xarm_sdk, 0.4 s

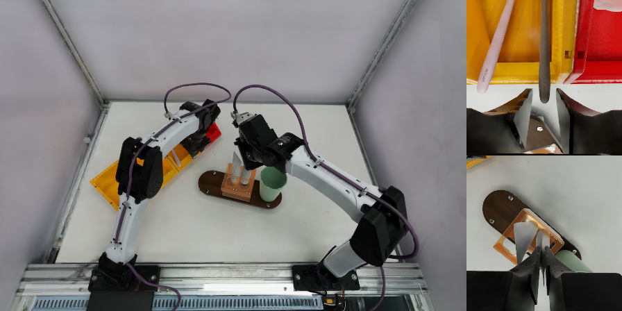R 319 -62 177, 56 28 -78, 44 -90 0, 8. L 434 120 59, 26 31 -91, 75 -66 -1, 32. Camera -115 3 862, 55 -3 -83, -1 -100 3
right.set_servo_cartesian([319.3, -62.2, 176.7, -180.0, -38.5, 26.2])
right.set_gripper_position(76)
left.set_servo_cartesian([433.6, 119.9, 59.5, -179.2, -24.0, 48.2])
left.set_gripper_position(302)

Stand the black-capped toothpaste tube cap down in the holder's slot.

right.set_servo_cartesian([319.2, -62.2, 176.5, -179.8, -38.4, 26.2])
right.set_gripper_position(201)
left.set_gripper_position(0)
